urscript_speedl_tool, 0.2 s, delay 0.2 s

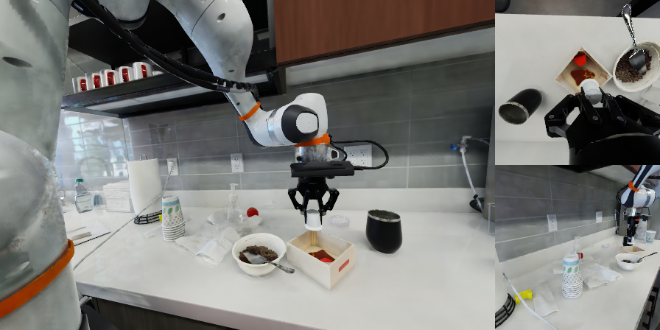R 175 223 462, 0 100 0, -97 0 25, 36. Camera 350, -1 11 99, 100 8 0

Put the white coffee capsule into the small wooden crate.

speedl(in_tool([0.013, -0.019, 0.104, 0.00, 0.00, 0.00]), a=5)
rq_move(254)
